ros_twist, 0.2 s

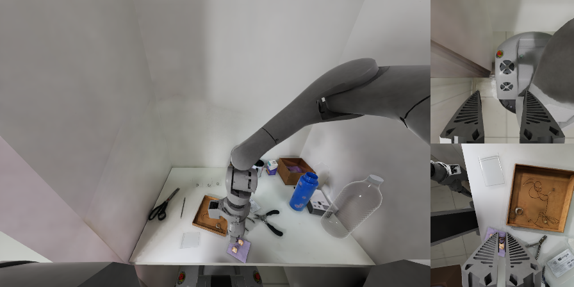R 139 -47 32, -1 0 -100, 98 -18 -1, 18. L -53 224 -292, 18 0 -98, 0 -100 0, 119. Base. Camera -114 23 631, 87 0 -50, 0 -100 0

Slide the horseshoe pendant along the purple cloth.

right_twist: {linear: {x: 0.019, y: -0.013, z: -0.002}, angular: {x: -0.01, y: -0.02, z: -0.47}}
right_gripper: {position: 0.014}
left_twist: {linear: {x: 0.000, y: 0.000, z: 0.000}, angular: {x: 0.00, y: 0.00, z: 0.00}}
left_gripper: {position: 0.119}
cmd_vel: {linear: {x: 0.000, y: 0.000}, angular: {z: 0.00}}
